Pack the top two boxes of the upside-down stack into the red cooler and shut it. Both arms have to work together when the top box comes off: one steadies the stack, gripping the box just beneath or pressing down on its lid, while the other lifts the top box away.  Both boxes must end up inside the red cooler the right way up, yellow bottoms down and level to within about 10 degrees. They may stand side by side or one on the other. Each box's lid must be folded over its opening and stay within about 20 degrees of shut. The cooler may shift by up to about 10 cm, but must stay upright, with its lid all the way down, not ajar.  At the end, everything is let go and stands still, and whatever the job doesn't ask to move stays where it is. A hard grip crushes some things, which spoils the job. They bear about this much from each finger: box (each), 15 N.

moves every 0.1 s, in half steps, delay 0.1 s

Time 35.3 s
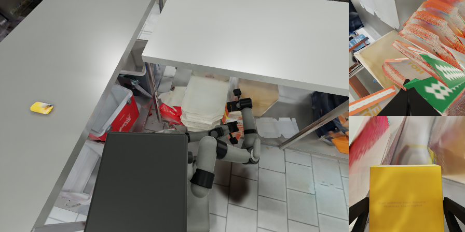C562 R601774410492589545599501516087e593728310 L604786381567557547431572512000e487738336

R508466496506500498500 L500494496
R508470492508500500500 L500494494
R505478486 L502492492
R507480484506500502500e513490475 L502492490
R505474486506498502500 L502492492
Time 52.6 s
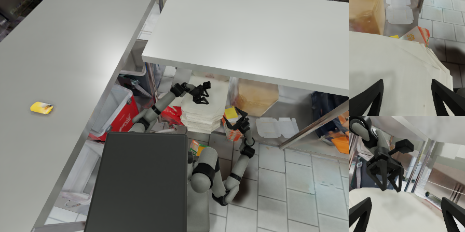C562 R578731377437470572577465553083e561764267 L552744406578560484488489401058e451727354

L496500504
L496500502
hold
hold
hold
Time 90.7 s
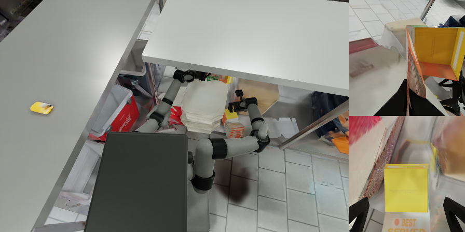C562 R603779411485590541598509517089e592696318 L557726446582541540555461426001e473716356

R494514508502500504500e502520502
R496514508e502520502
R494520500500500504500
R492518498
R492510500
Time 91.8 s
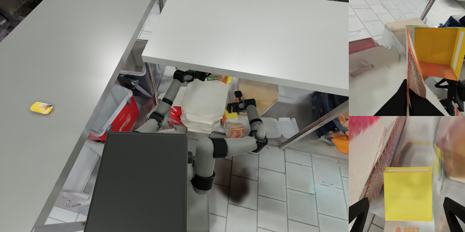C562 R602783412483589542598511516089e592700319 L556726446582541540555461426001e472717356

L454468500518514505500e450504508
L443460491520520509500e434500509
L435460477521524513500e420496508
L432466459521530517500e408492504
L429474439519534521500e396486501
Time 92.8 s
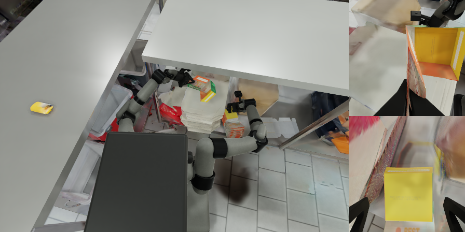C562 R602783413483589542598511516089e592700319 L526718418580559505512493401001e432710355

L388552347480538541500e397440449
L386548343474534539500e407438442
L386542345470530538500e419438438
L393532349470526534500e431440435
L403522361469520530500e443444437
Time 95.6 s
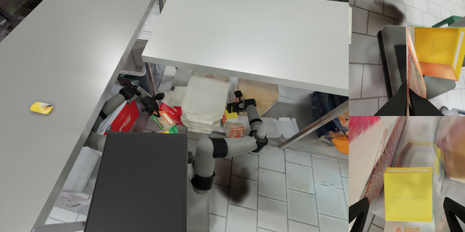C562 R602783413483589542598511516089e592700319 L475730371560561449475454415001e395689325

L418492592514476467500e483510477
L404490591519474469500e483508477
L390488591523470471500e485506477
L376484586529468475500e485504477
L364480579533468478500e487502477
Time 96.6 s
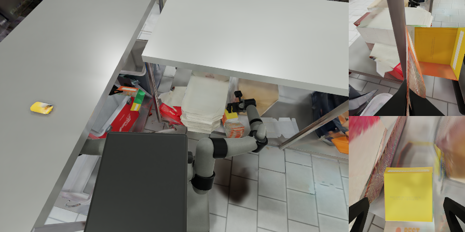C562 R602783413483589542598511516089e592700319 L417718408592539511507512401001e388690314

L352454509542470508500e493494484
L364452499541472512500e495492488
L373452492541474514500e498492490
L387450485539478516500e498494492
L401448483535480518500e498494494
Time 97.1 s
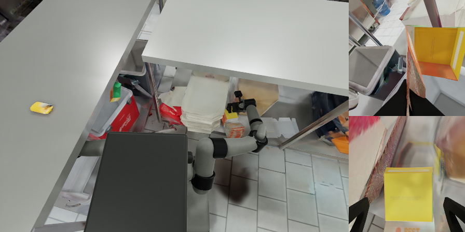C562 R602783413483589542598511516089e592700319 L384706409582535545525548416001e387689311

L419450482529482519500e498492494
L433458481525486517500e498494494
L447468483521488513500e498496496
L461476488514490509500e500498498
L478488493508494506500e500498498
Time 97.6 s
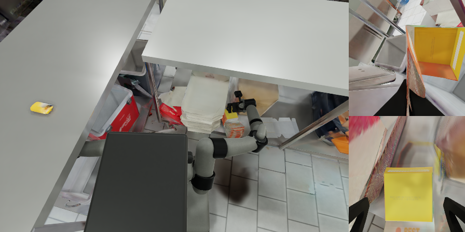C562 R602783413483589542598511516089e592700319 L367696405571534561526569432001e387687310

L488488499506496502500e500500500
L494492500
L496494500
L496496500
L496496500
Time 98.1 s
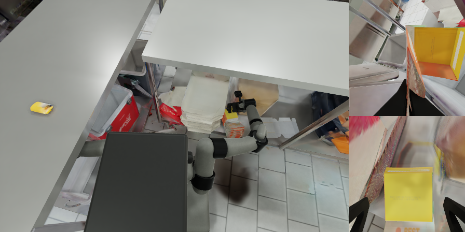C562 R602783413483589542598511516089e592700319 L366694404570534563526571434001e387687310

L496496502
hold
hold
hold
hold
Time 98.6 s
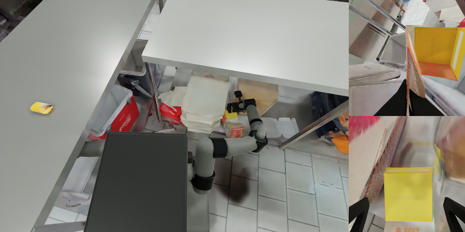C562 R602783413483589542598511516089e592700319 L365694404569533564526571435001e387687310

hold
L502504502e500500500
L506512504496500502500e500498500
L514526509490502506500e500498500
L523540515487502511500e500498500
L531546519487502513500e500494498
L537554518487504515500e502494498
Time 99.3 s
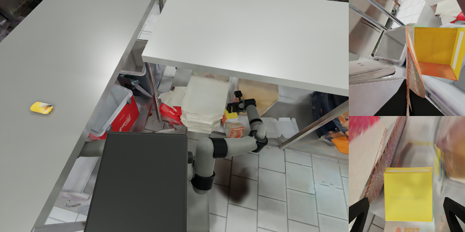C562 R602783413483589542598511516089e592700319 L367699406567540563523569432001e387687310

L535566516483504519500e502494498
L535574514483504523500e502494498
L537574512485504525500e502492498
L535576510485506529500e502490498
L530574507487506531500e502492498
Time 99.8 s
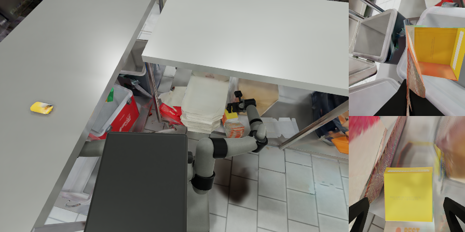C562 R602783413483589542598511516089e592700319 L375715410559559555508564423001e387685309

L528568505492508532500e502490498
L526564501494510534500e504490496
L524560501496512534500e502492498
L522552501500512532500e502492498
L520540503503514530500e502492496
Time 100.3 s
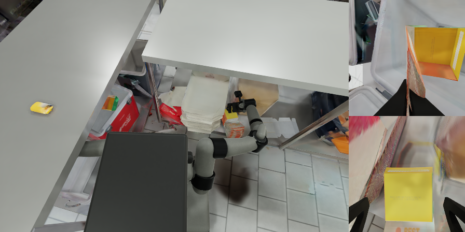C562 R602783413483589542598511516089e592700319 L381733411542577548485558420001e387683309

L516534501503514530500e502492496
L516528501503514526500e502492496
L516522501505514522500e502494496
L512518499505512518500e502494496
L508512500503508512500e502494498
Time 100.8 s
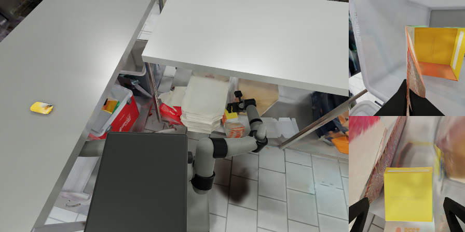C562 R602783413483589542598511516089e592700319 L384741412529583547463555425001e388682308

L510502502502506506500e502496498
L504500500e502496498
L502506496
L504504498
L504504498
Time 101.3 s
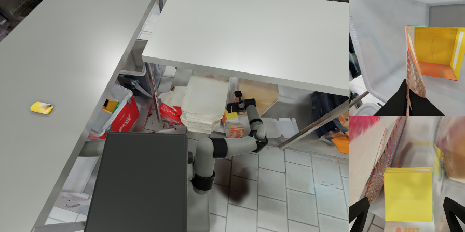C562 R602783413483589542598511516089e592700319 L384741412528583548459555427001e388681308

L504504498
L502504498
hold
hold
L502510506496498502500
L503520514492498502500
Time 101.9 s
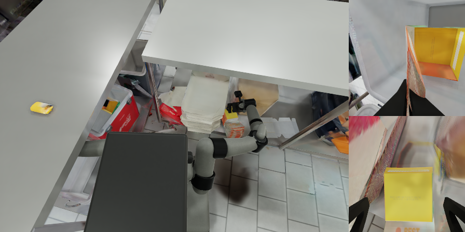C562 R602783413483589542598511516089e592700319 L384741412527584547459554427001e388682308

L507524518492500500500
L507530518492500498500
L501530518490496500500
L505526520492496500500
L505520518494498498500
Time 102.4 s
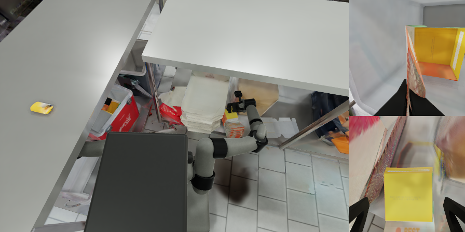C562 R602783413483589542598511516089e592700319 L386748415525588540458547422001e387693312

L501514518496498498500
L501514518498498500500
L505520516496500500500
L505522514494500500500
L503522514
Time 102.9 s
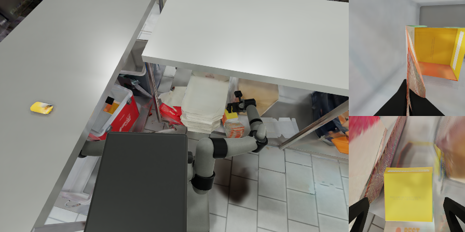C562 R602783413483589542598511516089e592700319 L386755418523591535459542419001e388703316

L507522514496500498500
L502520510
L502520508496500500500
L504524504
L502530502
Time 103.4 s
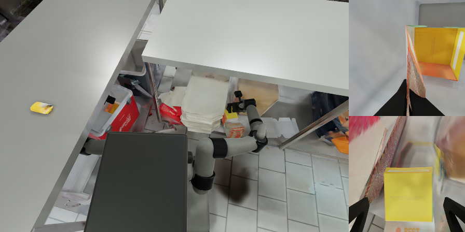C562 R602783413483589542598511516089e592700319 L386760421522592533459539418001e390708320

L502534500498500498500
L502534500
L504532502498500498500
L504526502
L504528500
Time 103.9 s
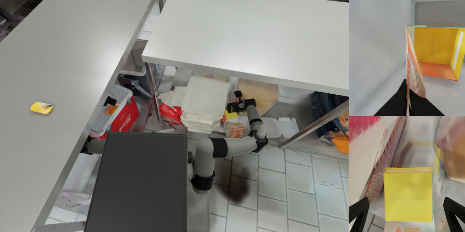C562 R602783413483589542598511516089e592700319 L386767421522593531459538417001e391712322

L504526500
L502526500498500498500
L504526500
L504524500
L504518502
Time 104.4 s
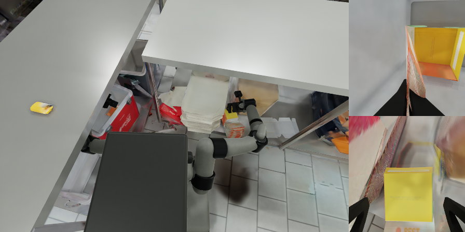C562 R602783413483589542598511516089e592700319 L386773421522593530459537416001e393715323

L502516502
L502514502
L504510502
L502512502
L502510502
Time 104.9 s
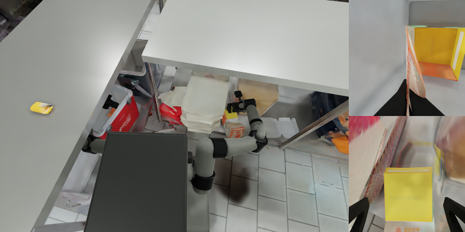C562 R602783413483589542598511516089e592700319 L386776421522593530459536416001e394716324

L502510502
L502510502
L500510500
L502508502
L502508502
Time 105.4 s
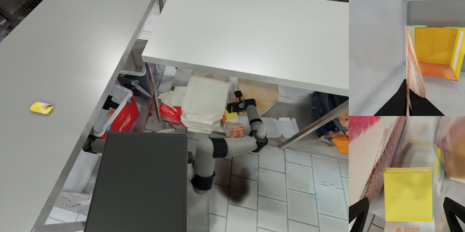C562 R602783413483589542598511516089e592700319 L386779421522593529459536416001e394718324

L502510502
L502510502
L502512502
L502510502
L502506502
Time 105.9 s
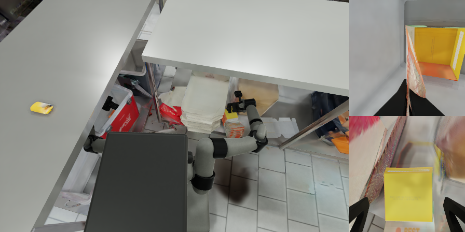C562 R602783413483589542598511516089e592700319 L386782421522593529459536416001e395719325

hold
hold
hold
hold
hold
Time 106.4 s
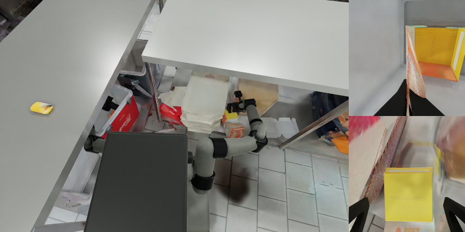C562 R602783413483589542598511516089e592700319 L386782421522593529459536416001e395719325

hold
hold
R500512498504500500500 L500498502500500500540
R502522496508500500500 L500498502500500502540
R502526490506500500500 L500498500500500502540
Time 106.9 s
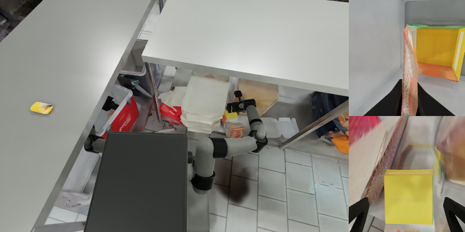C562 R601784414482588544598511517089e592700319 L386783421523593529459536416022e396719325

R507522486502500498500 L494508492496500504529
R508512492504500498500 L487514487492502508518
R504510496 L483520483490502510507
R504512494504502498500 L483520483490500508500
R506514492 L487520483490502508500
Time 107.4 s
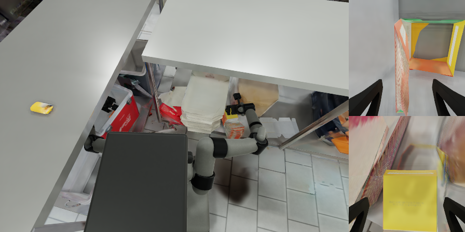C562 R601788413482586547598510518089e593702317 L384784420518594527458533416061e396719325

R504512492502500498500 L489518485490502508500
R504508496 L493516486492502506500
R504508496504500498500 L495516488492502506500
R506508496 L493516488492502506500
R506510492 L497516488492502504500
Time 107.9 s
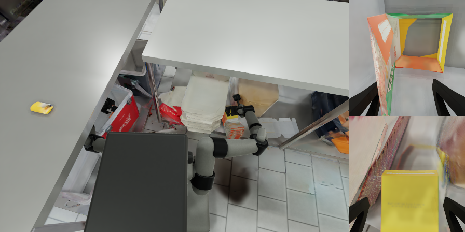C562 R601790412482585550598509519089e594703317 L381787417513597522455526414061e396719326

R506508494 L499516488492502504500
R506506496502500498500 L498516490492502504500
R506504496 L498516490492502504500
R506506494 L500514490492502504500
R504506496502502498500 L500512490494502504500
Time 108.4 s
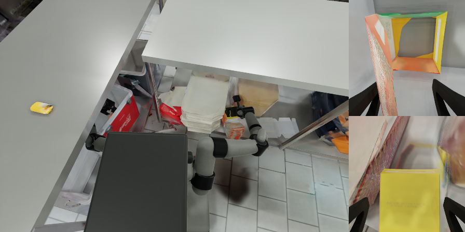C562 R601791412482584550598509519089e594704316 L380789416510598518454521414061e397719327

R504506496 L498512490494502504500
R504508494 L497514488492502504500
R504508494502500500500 L497516488492502504500
R504506496 L500514490494502504500
R504506494 L500514490494502504500
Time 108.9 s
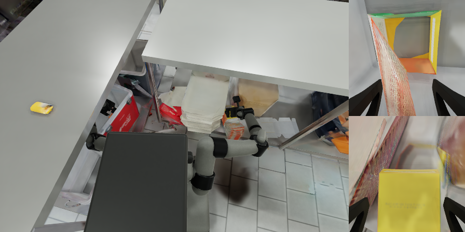C562 R601793412482583552598508519089e594704316 L379791414508599515452517414061e398719328

R502506494 L498514490492502504500
R504504496 L500512492494500504500
R504502496 L502506494
R504502498 L502504496
R504502498 L500506494
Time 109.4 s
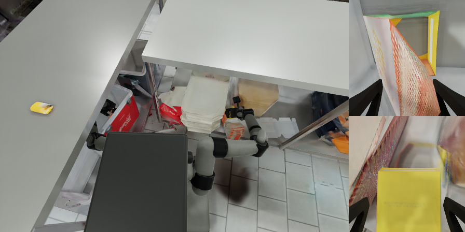C562 R601793411482583552598509519089e594705315 L379792414506599513451515414061e398719329

L502506494
L500504494
L500506494
hold
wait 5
R500500498 L498506494494502504500
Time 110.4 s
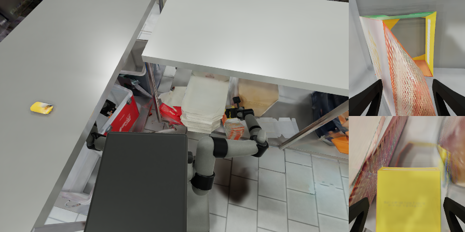C562 R601793411482583552598509519089e594705315 L379792413506599512451513414061e398720329

R502500498 L493512488490504508500
R504500498 L489516487490504510500
R502500498 L492512490492504508500
L492510492492504506500
R502502498 L494508492492504506500
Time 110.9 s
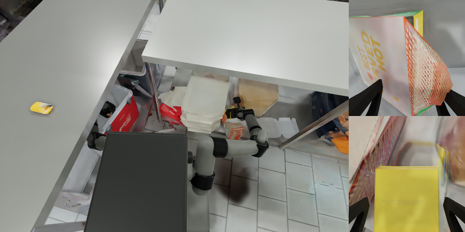C562 R602794410483584552598508519089e594704315 L377796410499600505449504414061e399720329

L496504496494502506500
L496504498496502504500
L496504496496502504500
R498502500 L496504496496502504500
L496504494494502504500
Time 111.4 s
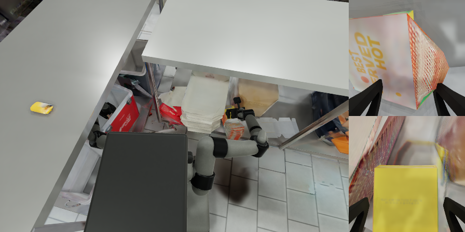C562 R602794410483584552598508519089e594705315 L376798408496600500447498415061e400720331

L496504494494502504500
R498502500 L496504494
L496504494496502504500
R498502500 L494506492494502504500
R500502500 L494506492492502504500
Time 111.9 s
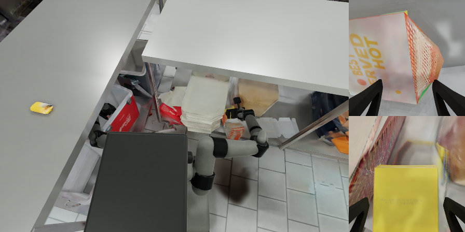C562 R602794410483583552598508519089e594705315 L375799407493600496447493416061e401720332

R500502500 L496504496494502502500
R500502500 L498502500496502502500
R502502500 L498500498498500502500
hold
L498496502
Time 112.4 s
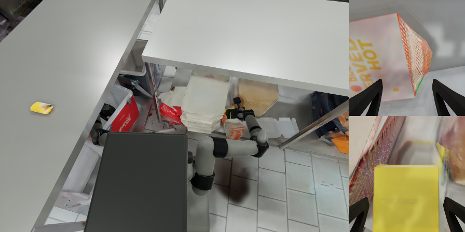C562 R602794410483584552598508519089e594705315 L375801405491599492445488417061e403720334

L496500500
hold
hold
hold
hold
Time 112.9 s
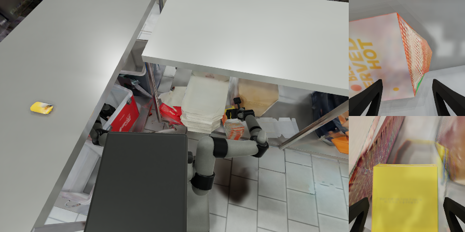C562 R603794410483584552598508519089e594705315 L375801405490599491446487417061e403720334

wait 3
R496500500
R494500500
R494504502
R496510502
R496508502
R496504500
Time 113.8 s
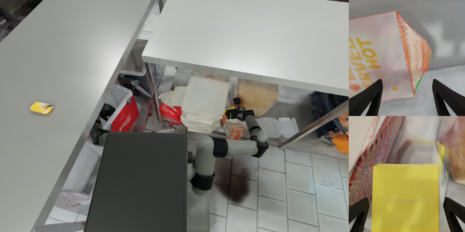C562 R602795410483584552598508519089e594705315 L374801405490599491446487417061e403720334

R500500502
hold
hold
hold
hold
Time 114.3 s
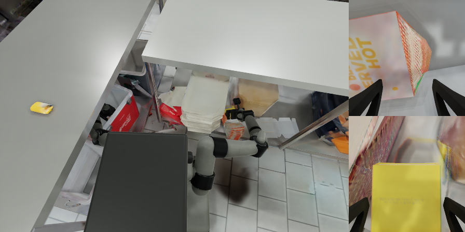C562 R602796410483584552598508519089e594706315 L374801405490599491446487417061e403720334

R498500502504500494500
R500502502503502488500
R496508498501502488500
R498512498502502490500
R498508498500500494500
R498506498
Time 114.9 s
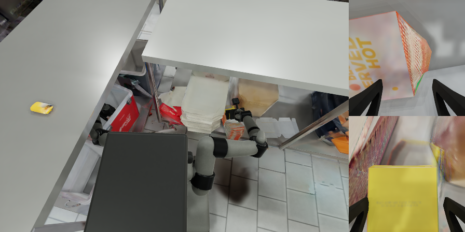C562 R603796411491583555599499517089e594706315 L374801405490599491446487417061e403720334

R496504498
R496502498
hold
R500502496
R500502496
R500502496
hold
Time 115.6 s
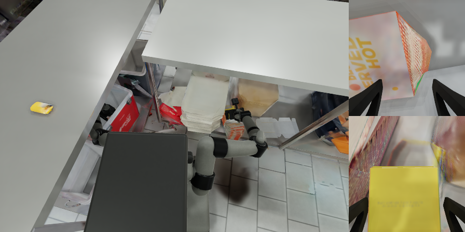C562 R602797411491584554598499518089e594706315 L374801405490599491446487417061e403720334

hold
hold
R498502500
R496502500
R496502500
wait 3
R498504500
R496506500
R496506500
R498504500
R500500500502500500495
R500500500502500500495
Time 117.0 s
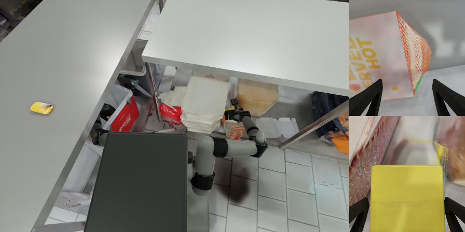C562 R601798410491584554598499518089e594707315 L374801405490599491446487417061e403720334

R500502500500500500494
R500500502500500500495
hold
hold
R502498502500500500507
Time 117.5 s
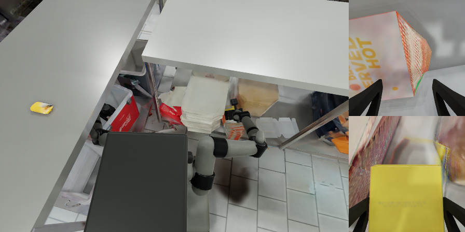C562 R601798410491584554598499518084e594707315 L374801405490599491446487417061e403720334

hold
hold
hold
R500500500500500500514
R500500500500500500507
R500500500500500500505
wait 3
R500504500
R498508500
R498508500
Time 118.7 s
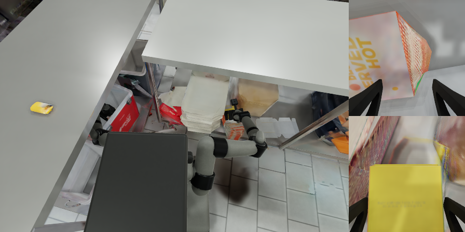C562 R601798410491584554598499518089e594707315 L374801405490599491446487417061e403720334

R498504500
R498502500500500500495
R500500502502500500495
R500500502502500500494
R500500500500500500494
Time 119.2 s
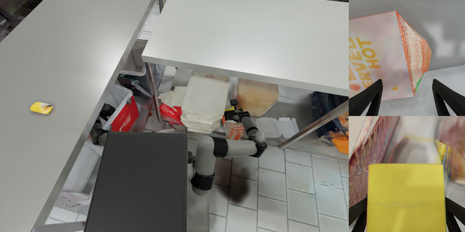C562 R601799410491584554598499518086e594708315 L374801405490599491446487417061e403720334

R500500500500500500495
R500500500500500500495
R500500500500500500507
hold
hold
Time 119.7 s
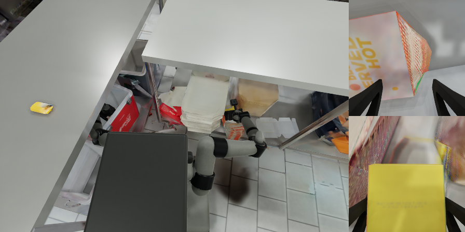C562 R601799410491584554598499518085e594708315 L374801405490599491446487417061e403720334

hold
R500494500 L502490506504498498500
R500488498 L507480512508496496500
R502484498 L509472518510496494500
R498482498 L505474512508496494500
R504480498 L506480510508496494500
